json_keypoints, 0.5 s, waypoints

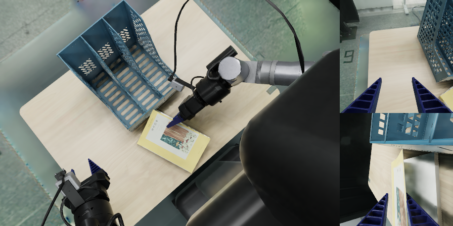R 262 7 75, 14 85 -52, 21 -53 -82, 30. L 317 291 209, 80 -11 -58, -14 -99 0, 53. Camera 170 86 978, 13 -11 -99, -65 -76 0
{"right": {"points": [245.0, -94.1, 137.3, 256.3, 20.8, 96.0, 266.8, -6.0, 54.8]}, "left": {"points": [220.5, 304.2, 279.3, 312.1, 255.0, 209.3, 322.0, 327.2, 209.4]}}

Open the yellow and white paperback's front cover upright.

{"right": {"points": [287.2, -81.8, 151.0, 272.9, 30.8, 104.8, 283.7, 4.2, 63.7]}, "left": {"points": [220.6, 304.4, 279.4, 312.3, 255.4, 209.4, 322.1, 327.0, 209.5]}}
